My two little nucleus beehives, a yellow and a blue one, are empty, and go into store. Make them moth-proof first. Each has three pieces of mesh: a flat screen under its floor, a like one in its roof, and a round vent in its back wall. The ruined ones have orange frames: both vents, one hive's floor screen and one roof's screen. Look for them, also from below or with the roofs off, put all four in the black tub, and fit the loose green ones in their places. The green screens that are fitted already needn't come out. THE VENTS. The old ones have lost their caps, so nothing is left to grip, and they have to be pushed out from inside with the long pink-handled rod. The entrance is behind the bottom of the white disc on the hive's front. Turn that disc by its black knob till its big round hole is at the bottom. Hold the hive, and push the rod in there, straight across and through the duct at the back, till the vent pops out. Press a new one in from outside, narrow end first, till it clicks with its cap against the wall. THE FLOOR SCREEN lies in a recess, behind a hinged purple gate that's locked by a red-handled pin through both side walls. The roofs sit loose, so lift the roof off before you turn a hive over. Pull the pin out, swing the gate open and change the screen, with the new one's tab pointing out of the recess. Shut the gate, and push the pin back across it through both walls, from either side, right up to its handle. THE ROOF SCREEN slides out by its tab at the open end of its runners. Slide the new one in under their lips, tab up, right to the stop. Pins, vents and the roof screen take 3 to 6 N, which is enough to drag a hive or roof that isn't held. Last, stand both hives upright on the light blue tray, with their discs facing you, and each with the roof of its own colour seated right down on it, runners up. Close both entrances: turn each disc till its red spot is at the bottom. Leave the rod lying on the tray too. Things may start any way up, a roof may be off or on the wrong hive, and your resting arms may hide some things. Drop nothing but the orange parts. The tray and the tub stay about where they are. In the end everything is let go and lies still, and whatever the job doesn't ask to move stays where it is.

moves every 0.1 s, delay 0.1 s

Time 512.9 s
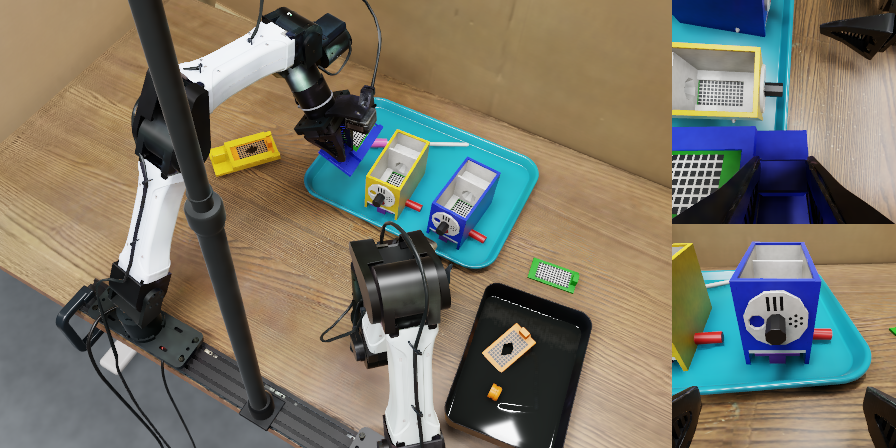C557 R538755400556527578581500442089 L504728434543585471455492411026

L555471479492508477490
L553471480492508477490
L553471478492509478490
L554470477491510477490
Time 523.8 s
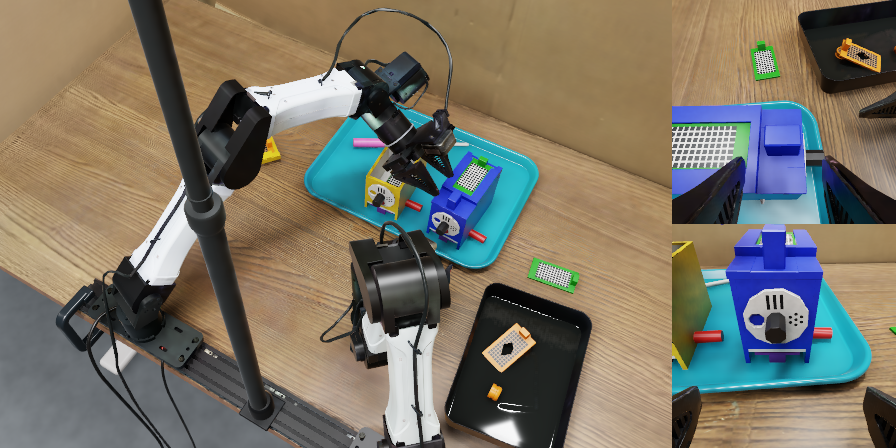C557 R538755399556527578581499442089 L545733422567557452442499418045

hold
L501502499
L500502499
L500502499
L500503499
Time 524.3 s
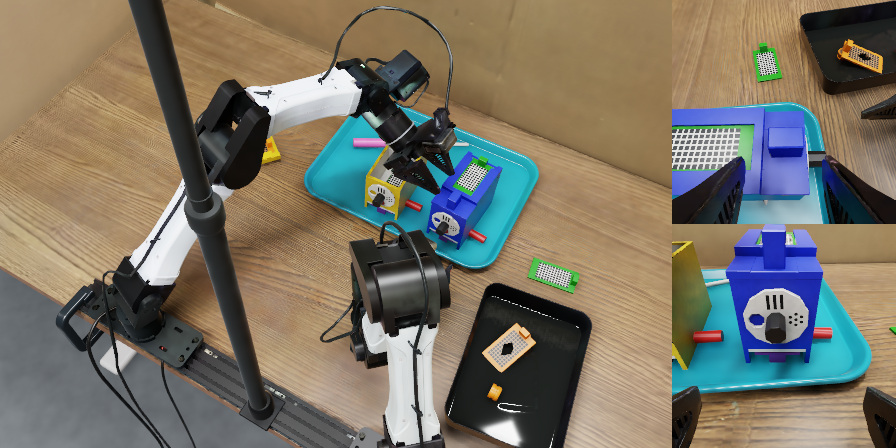C557 R538755399556527578581499442089 L545733422567557453442500418045

L501502499
L501502499
L500503499
L500503499
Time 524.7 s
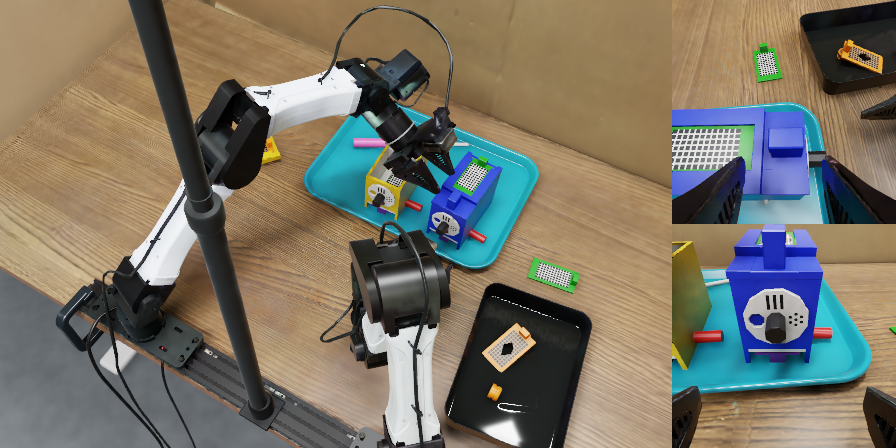C557 R538755399556527578581499442089 L545733422567557453442500418045

L500503499
L500503499
L500503499
L500503500
L500503500
L500503500
L500503500
R508501498496499499500 L500503500
R517502496492498499500 L500503500
R527495492489496503495 L500503500
R533482491490495506495 L500503500
R539465498494493510492 L500503500
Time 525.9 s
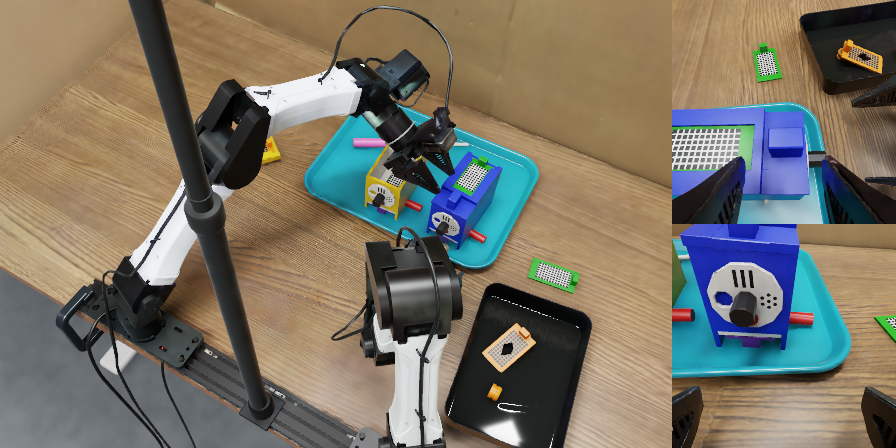C557 R545758396556538574581492442086 L545733422567557453442500418045

R543457505495490512494 L500502500
R539461507496489512492 L500502500
R532462512499487510494 L500502500
R526472508497487509500 L500502500
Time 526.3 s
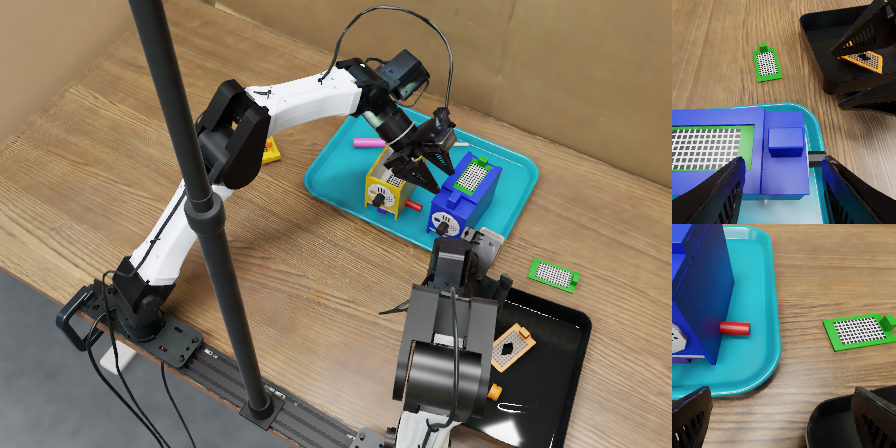C557 R564750391549556567583495444075 L545733422567557453442500418045

R528480503495487508494 L500502500
R531481503495488508494 L500502500
R531481503495489507500
R532484503495489507495
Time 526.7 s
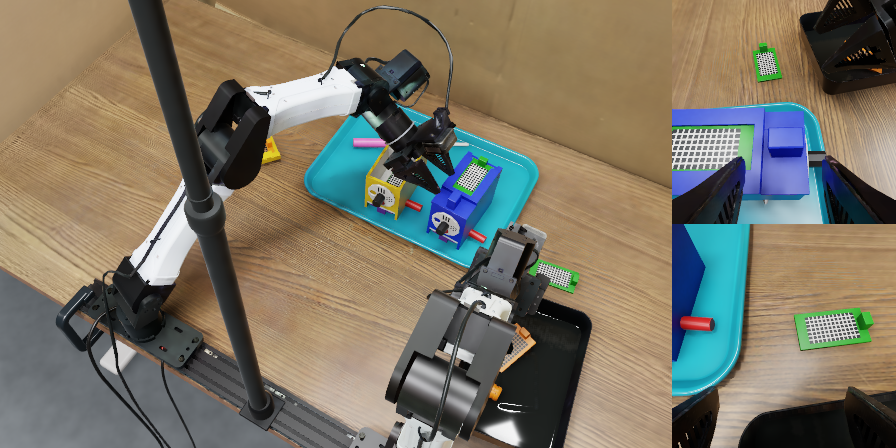C557 R575749387538570561586498448069 L545733422567557453442500418045

R534490501493489507495
R534491500493489507500
R536492501494490506494
R538493502495490505494
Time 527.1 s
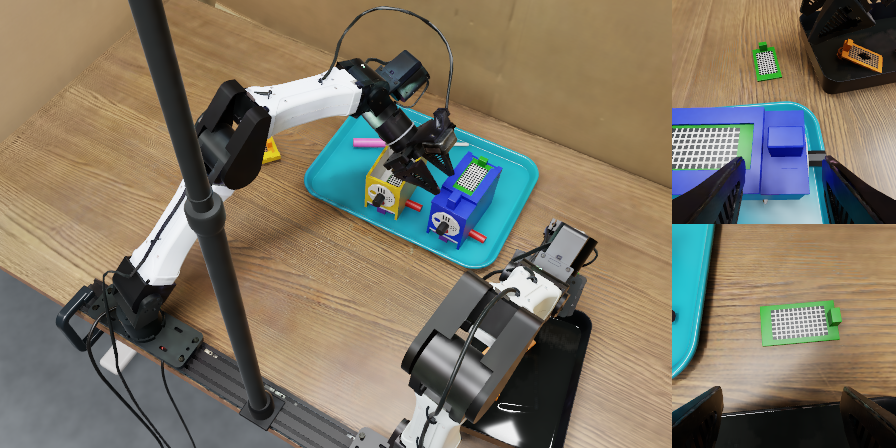C557 R587750383527581552588501453061 L545733422567557453442500418045

R535494502495491504500
R530498504496492503494
R526499508498493501494
R522501508499494501500
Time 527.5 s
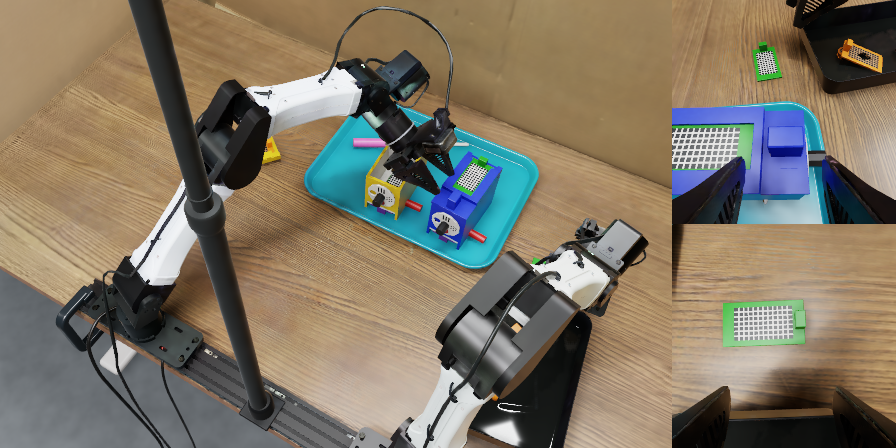C557 R597752382519587546591503458053 L545733422567557453442500418045

R516500506500495500500
R511499508500496499500
R507498511501496498500
R505499512501497497500
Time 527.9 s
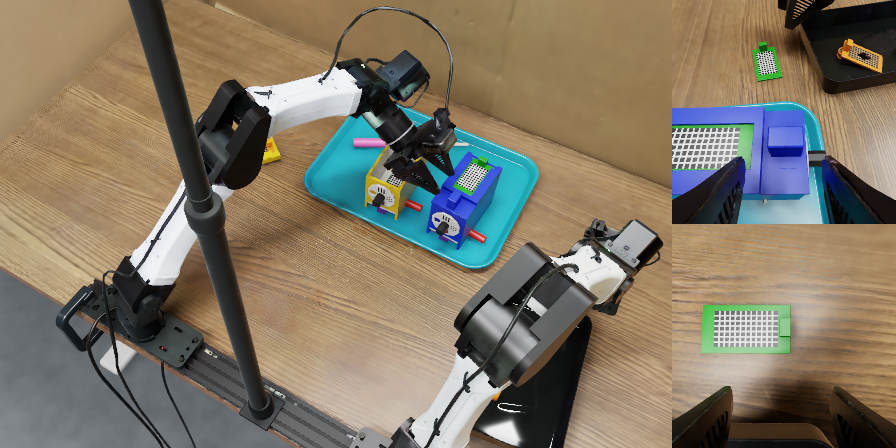C557 R600755383517588545592503461053 L545733422567557453442500418045

R504499512500498497500
R505499512500498496500
R504499512500498497500
R506495513502500497500
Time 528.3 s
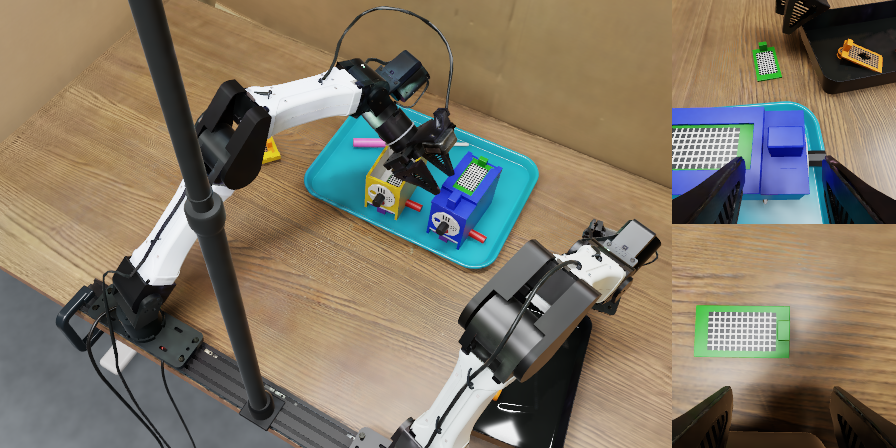C557 R600757384517588544592501461053 L545733422567557453442500418045

R507492513503502497500
R506491513503502497500
R504491511502501498500
R504492509
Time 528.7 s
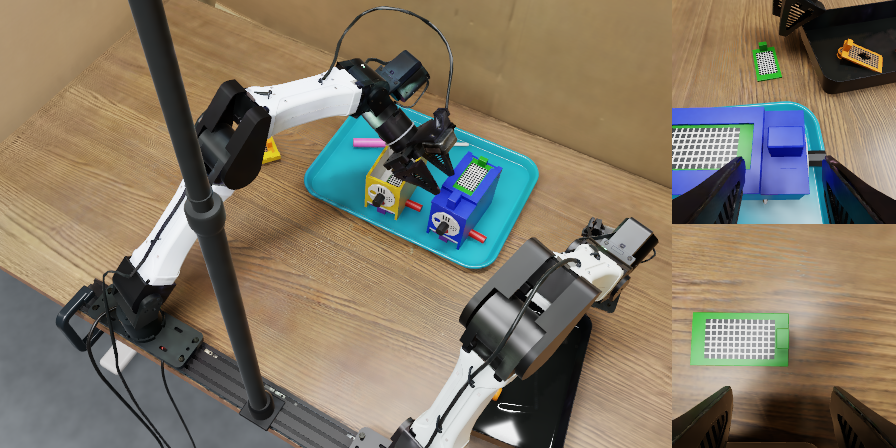C557 R601757385519588544592500461053 L545733422567557453442500418045

R504492508
R504492509
R504492509
R503494507
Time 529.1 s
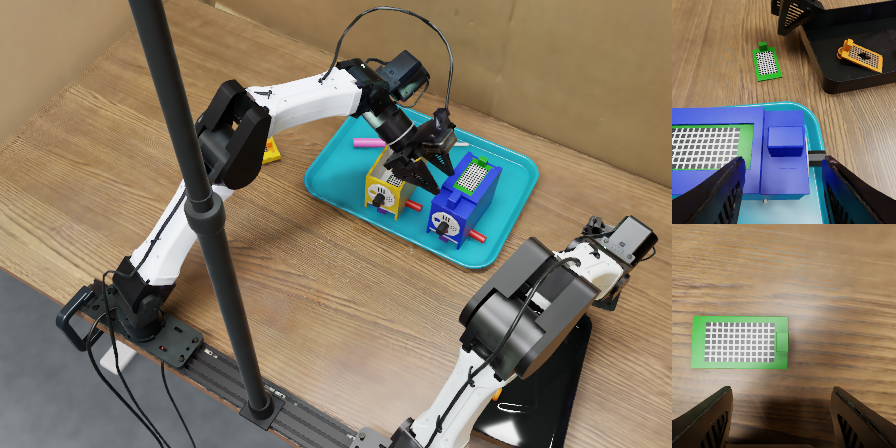C557 R602756386520587545592500461053 L545733422567557453442500418045

R501497503
hold
hold
hold
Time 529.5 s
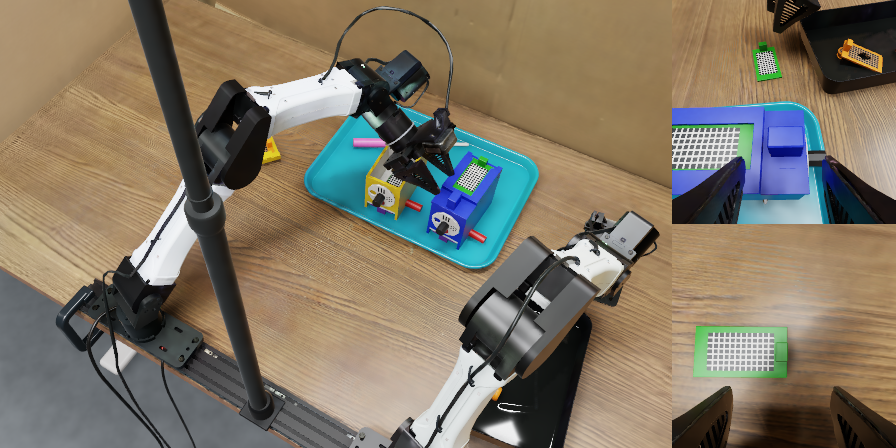C557 R602755387520587546592499460053 L545733422567557453442500418045

R501503502500500501493
R501505503500500501493
R501511505500500500490
R501515507500500500493
R503518509500500500490
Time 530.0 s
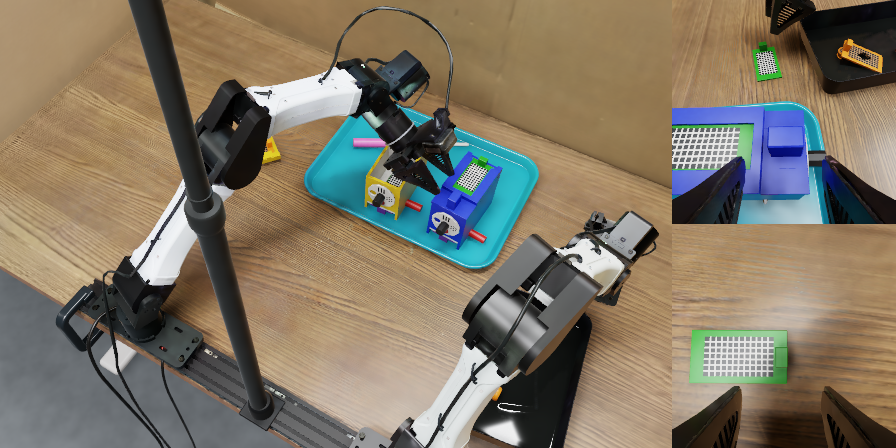C557 R603758389520587546592499461040 L545733422567557453442500418045

R503518508500500501493
R504512507
R504508507501500499495
R504506507501500499495
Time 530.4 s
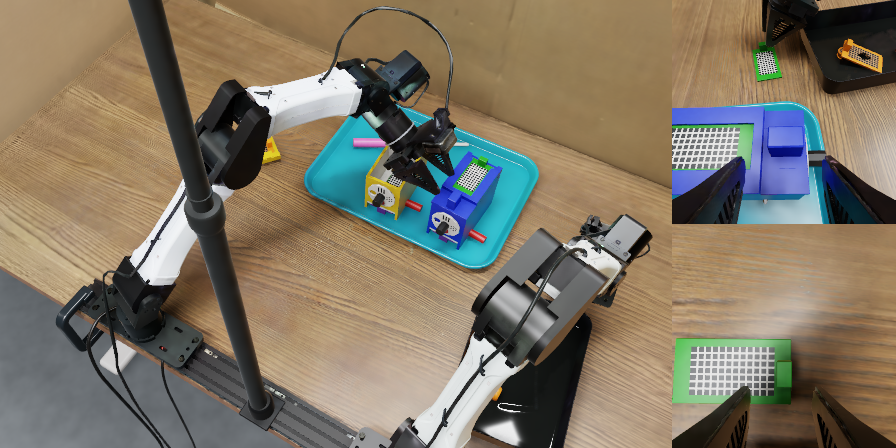C557 R603763391519587545592500461032 L545733422567557453442500418045

R503507506
R502505504
R502505503
R503505504
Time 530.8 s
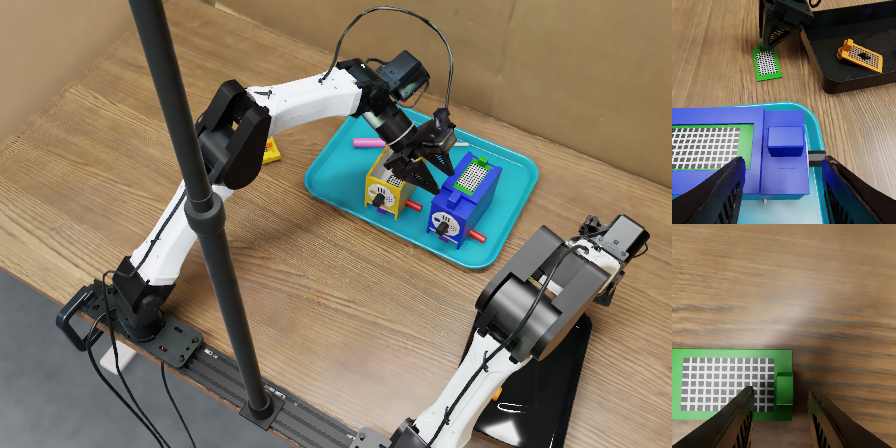C557 R604766392519587545592500461029 L545733422567557453442500418045

R503506505
R502506504
R502504503
R502502502
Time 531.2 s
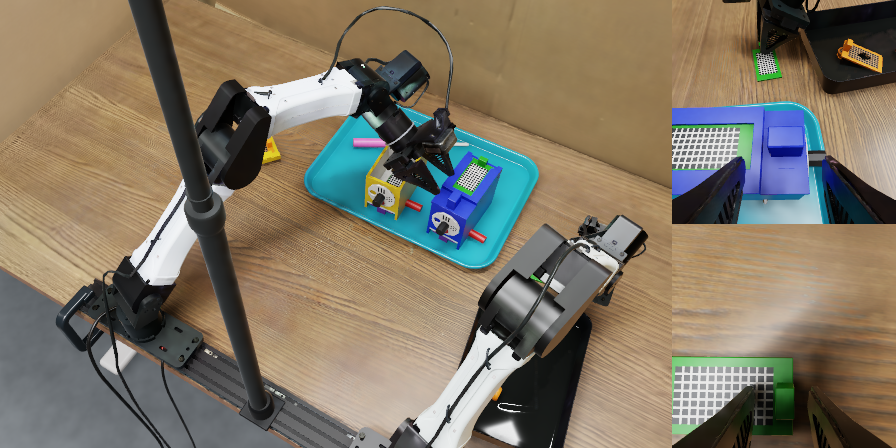C557 R604768394519587545592500461029 L545733422567557453442500418045

R502500502
R502500501
hold
hold
R501500501500500499472
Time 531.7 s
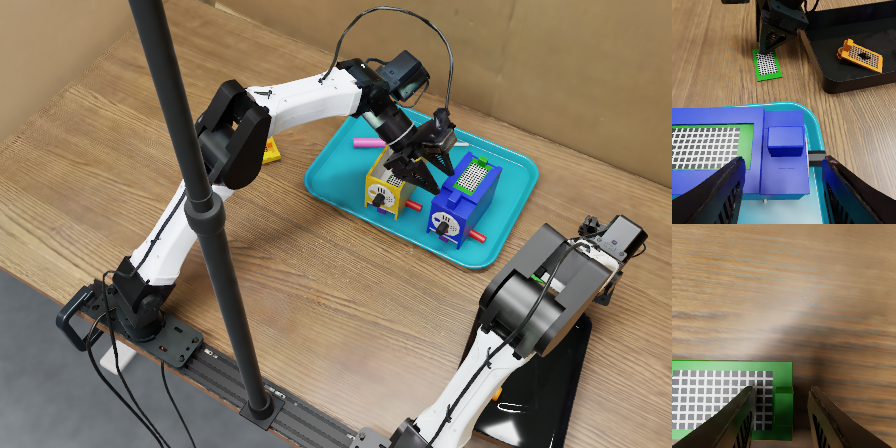C557 R605768394519587545592500461029 L545733422567557453442500418045

R501500500500500499472
R500500500500500500492
R499500500500500500492
R499500500500500500492
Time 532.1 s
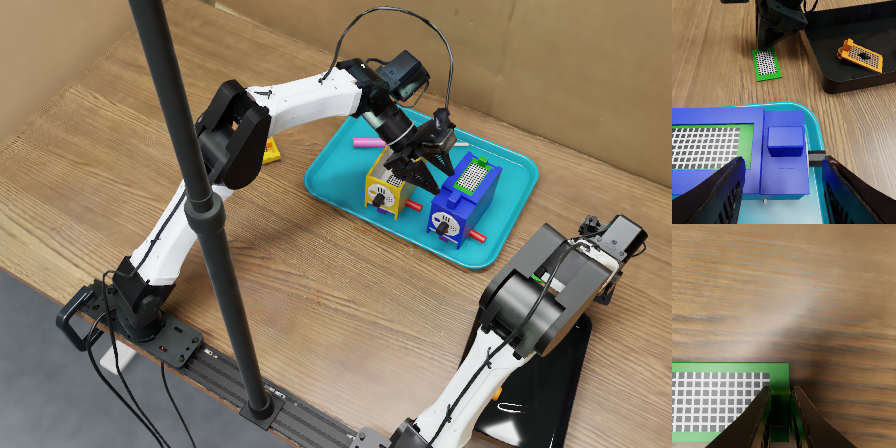C557 R605768394520587546592500460010 L545733422567557453442500418045

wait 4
R499494498
R498487497
R498480497
R498473498
R502464501502503499492
R506457506503505497492
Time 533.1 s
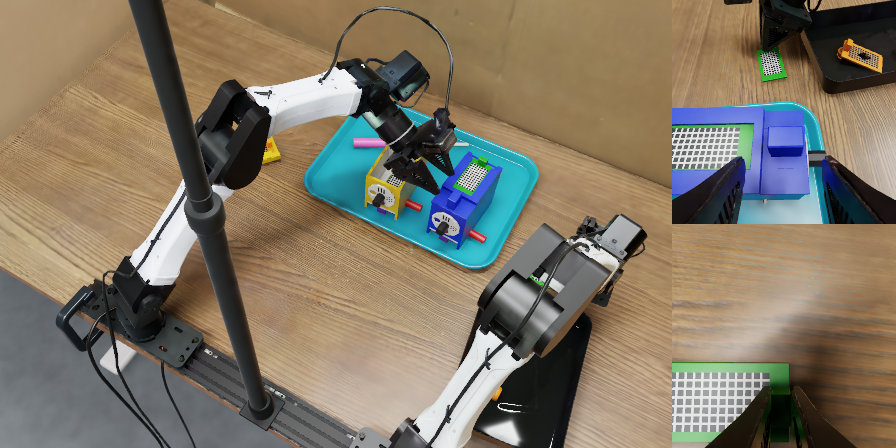C557 R603767392517589542592502460010 L545733422567557453442500418045

R510455510504511496492
R511458512504516496492
R511473511502521498492
R511485509500525499492
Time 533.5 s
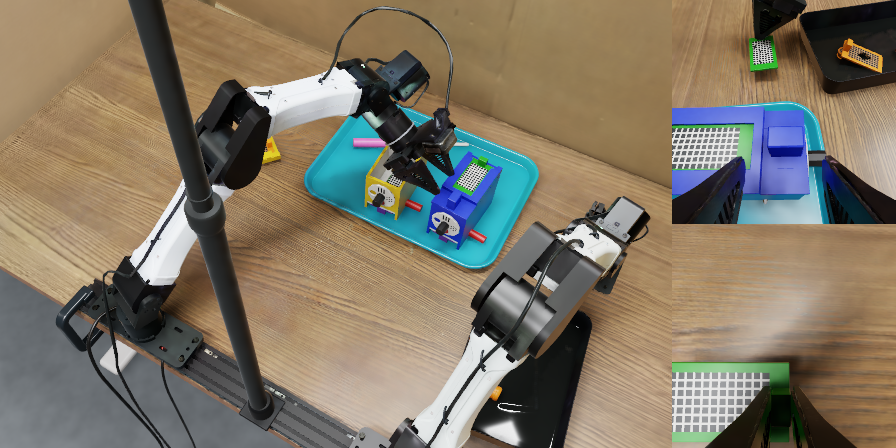C557 R604760395522588541588501452010 L545733422567557453442500418045

R513488508500527499492
R513491507500529499492
R514495505499530500492
R514495505499530500492
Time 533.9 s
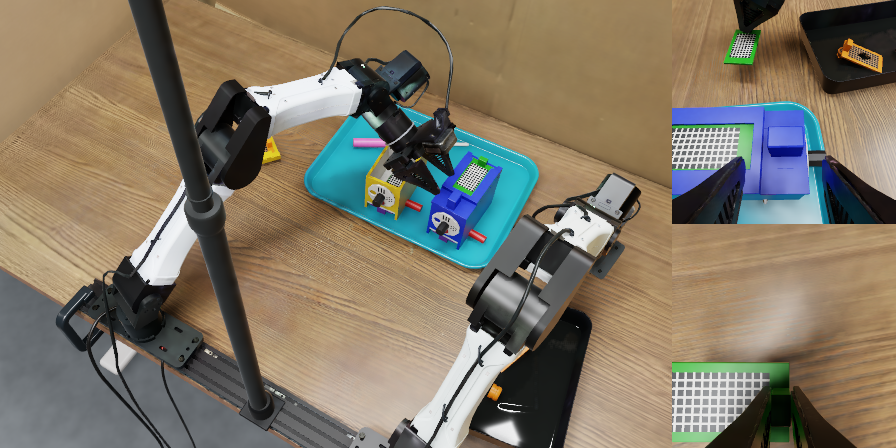C557 R607756400532588535574500432010 L545733422567557453442500418045

R515494506499529499492
R515493506500529498492
R513499504500525498492
R512506502500522498492
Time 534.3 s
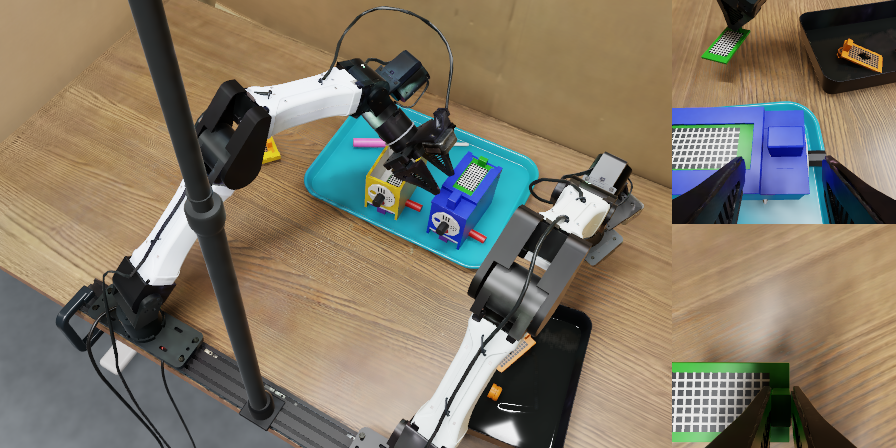C557 R609755404540589524553499415010 L545733422567557453442500418045

R509507498500515499492
R507508497500510498492
R505506497500506498492
R505507499500504498492
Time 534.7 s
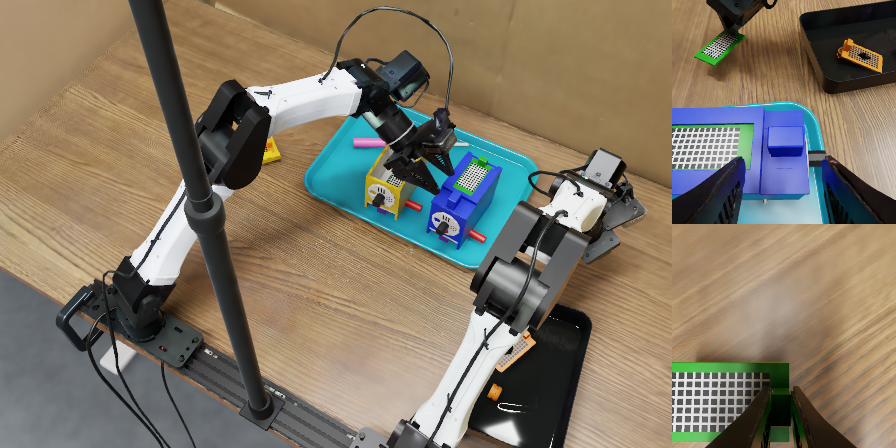C557 R612757405544588520540500409010 L545733422567557453442500418045

R503511498499503499492
R502512497
R502511498499502499492
R502510498
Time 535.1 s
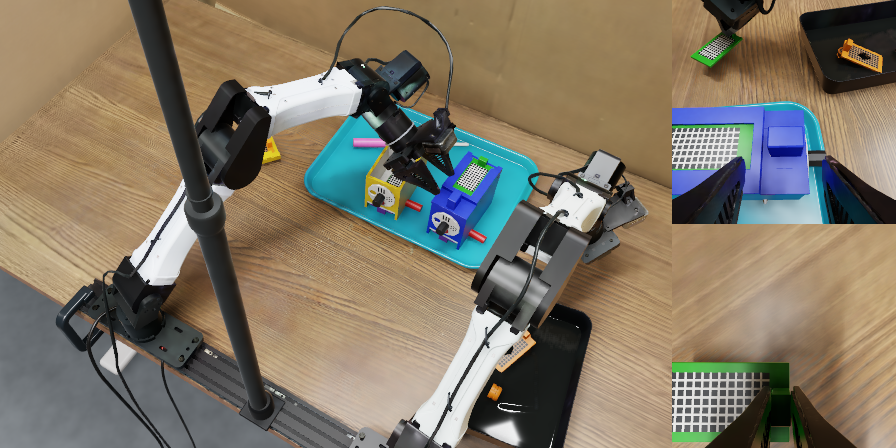C557 R613759406545587520539501408010 L545733422567557453442500418045

R501509497
R500509495
R500507495
R500505495
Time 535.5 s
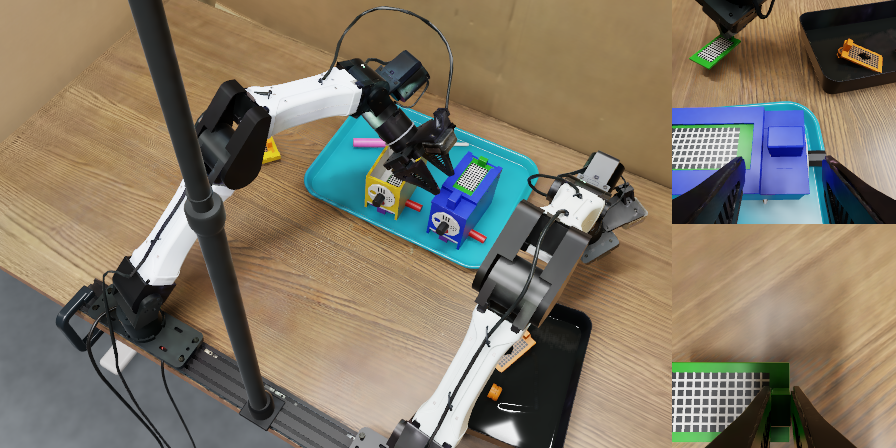C557 R613760406545587520539501408010 L545733422567557453442500418045

R500504495
R500504496
R499504496
R499504497
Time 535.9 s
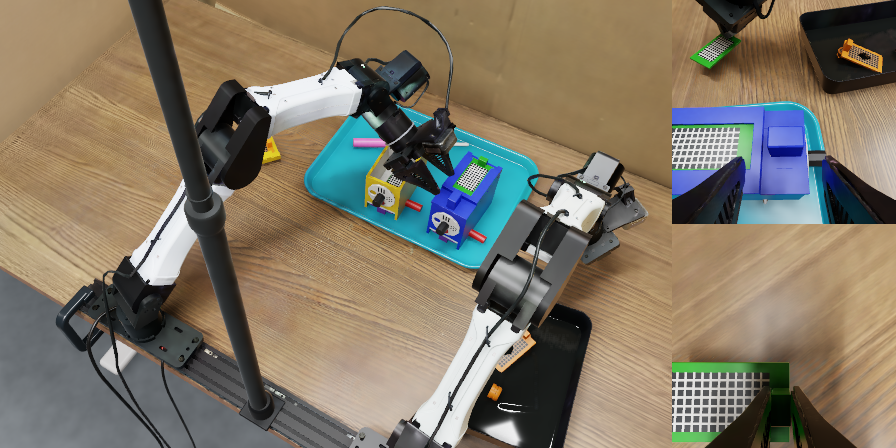C557 R613760406546587519538500407010 L545733422567557453442500418045

R499503497
R498503497
R498503498
R499502498
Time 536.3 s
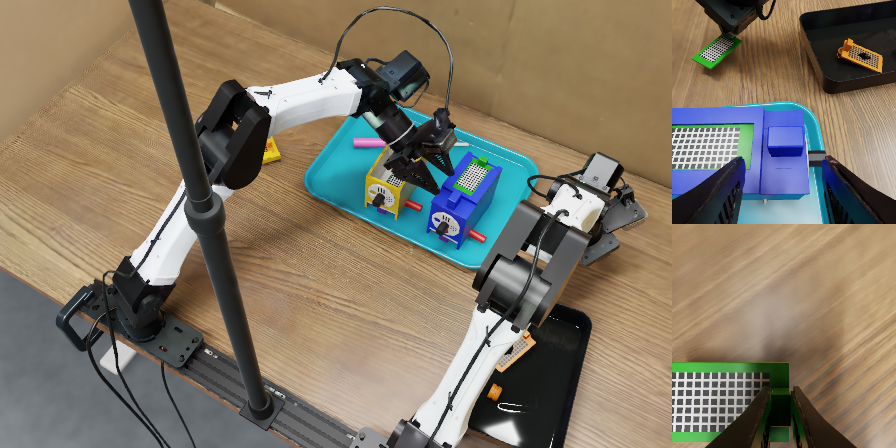C557 R613761405546587518538500407010 L545733422567557453442500418045

hold
hold
R502503498 L492509502499497502500
R504505497 L485517505499494505500
R504509497 L470517507499491506500
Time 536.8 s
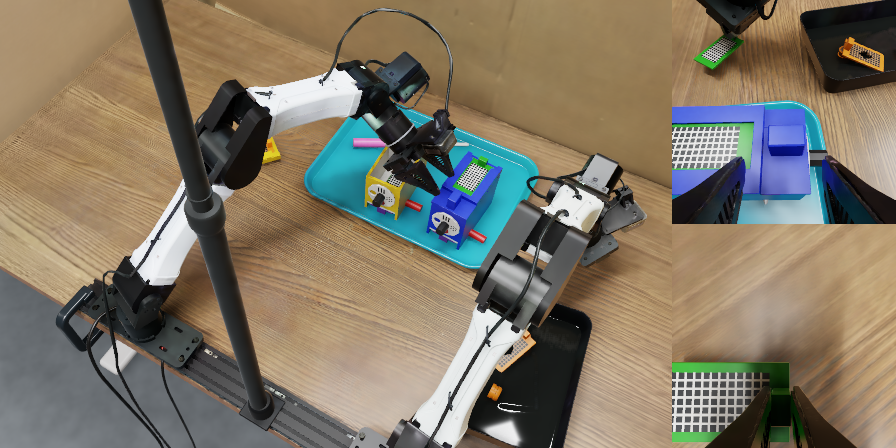C557 R613761405546587518538499407010 L544738421566558452443497418045

R504512498 L461502514501488504500
R503510498 L464499514500489505500
R503508498499500501492 L465496516501489503500
R503507499 L464490514503489501500
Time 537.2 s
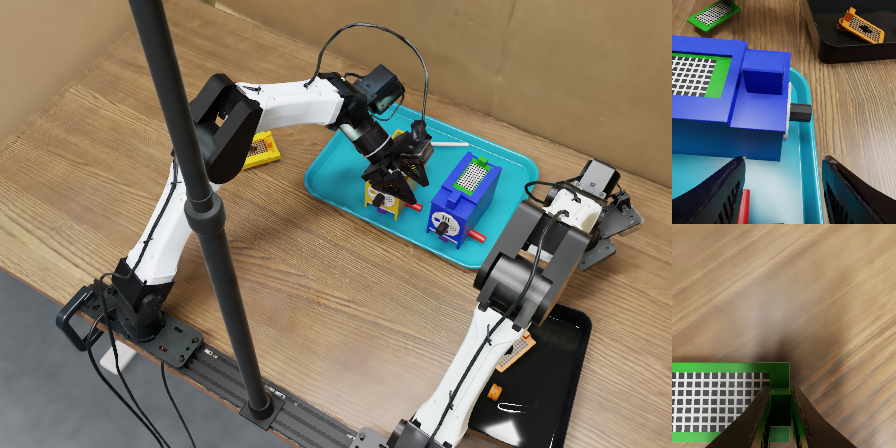C557 R613765405546587518538499407010 L534743424567561457450494414045

R504506500 L459486513503488500500
R505504500 L455488516503488500500
R505502500 L454493517504489501500
R505501500 L455495516504490501500
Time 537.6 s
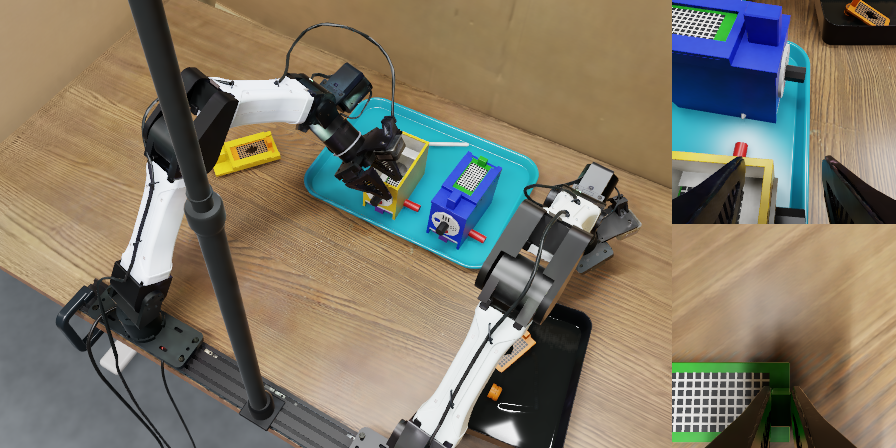C557 R613767405545588517538499407010 L520743428570562465460493408045

R504500499 L456493515505490500500
R504501499 L456492514505490499500
R504500499 L455495514504490501500
R504500499501500500520 L454499512503490502500
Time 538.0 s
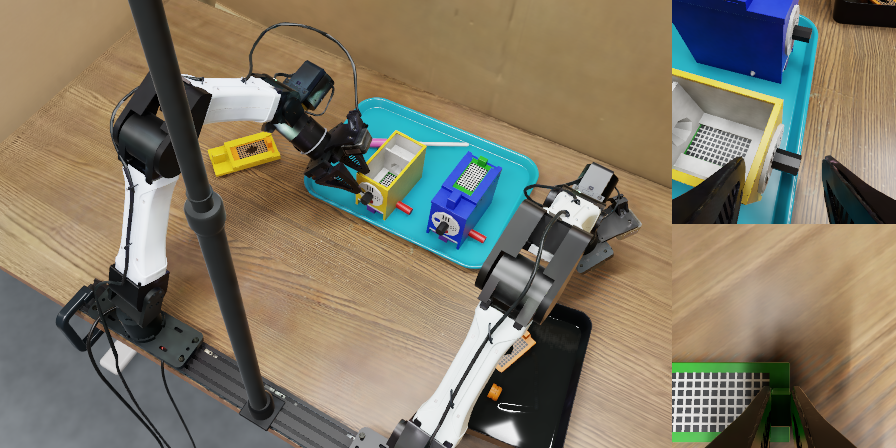C557 R613767405545587517538499407010 L507742432573562473470495405045

R502500500501500500520 L452503509502489504500
R501500499500500500514 L450505508500489505500
L466500505501493503500
L469495507504494501500
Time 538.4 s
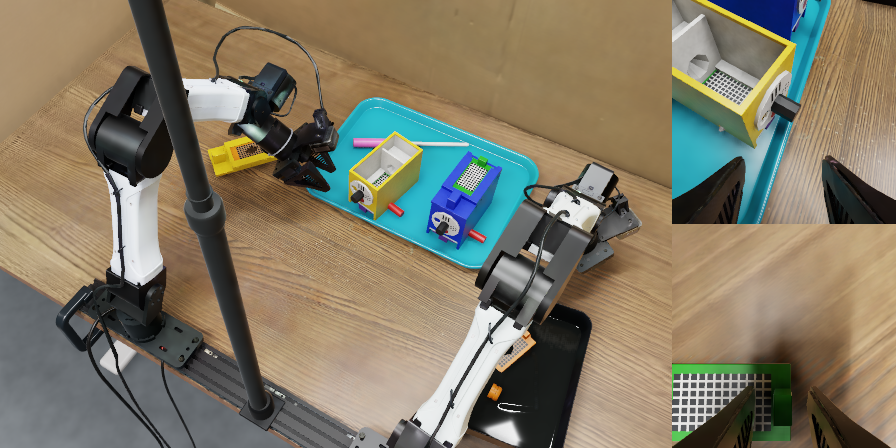C557 R613767405546587518538499407028 L494746434573565479480491402045

L466494508505493500500
L459495510504491501500
L456496511504491501500
L456497510504491501500
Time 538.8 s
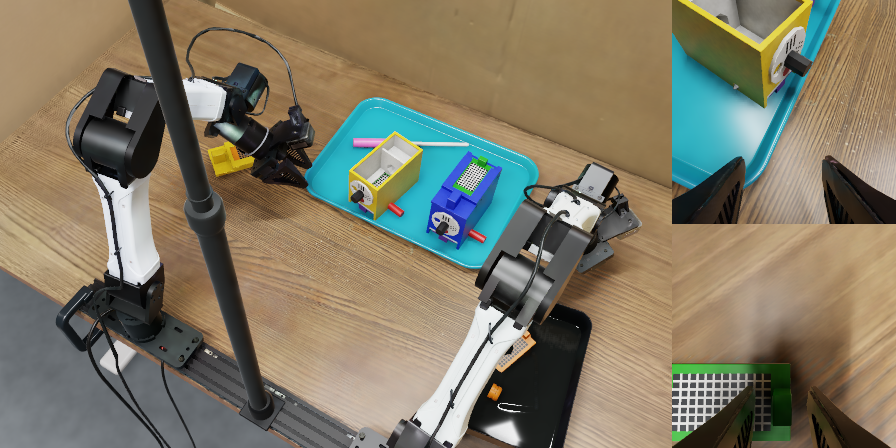C557 R613767405546587518538499407028 L481746438573567487491490401045

L458497509504492501500
R502489503501500499500 L458497509504492502505
R504478506503500498500 L458497509504492502505
R506469509504500497500 L459497509505492502500
